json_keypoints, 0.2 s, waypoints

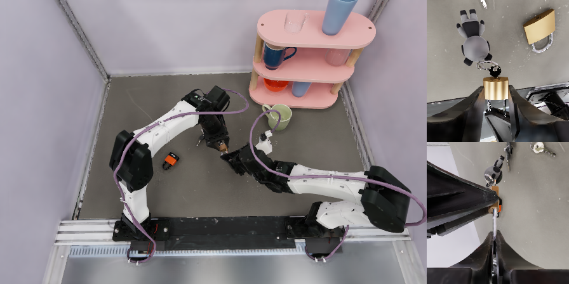R 221 -2 153, 73 45 -51, -31 -45 -84, 4. L 270 9 147, 10 -27 -96, 18 -94 29, 29. Camera -171 15 975, 48 3 -88, -1 -100 -4
{"right": {"points": [133.6, -55.8, 214.3, 225.2, 3.4, 162.8, 217.7, -7.4, 142.7]}, "left": {"points": [258.4, 41.6, 261.7, 274.6, -14.1, 153.8, 265.5, 32.2, 139.8]}}

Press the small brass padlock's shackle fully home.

{"right": {"points": [135.5, -57.4, 208.9, 229.0, 0.5, 159.8, 222.2, -6.7, 142.5]}, "left": {"points": [256.1, 40.8, 262.5, 266.9, -3.2, 150.9, 263.6, 15.6, 144.9]}}
